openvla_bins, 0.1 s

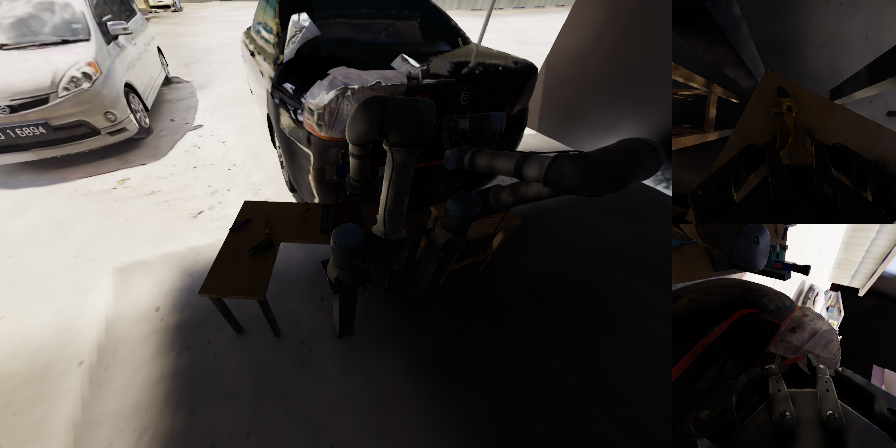R 367 -428 1088, -77 -17 62, -45 -55 -71, 42. L 280 21 1271, 14 87 47, -91 30 -28, 42. Camera 1448, 0 -70 -71

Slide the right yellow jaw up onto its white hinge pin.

128 128 128 128 128 128 122 128 128 128 128 128 128 112
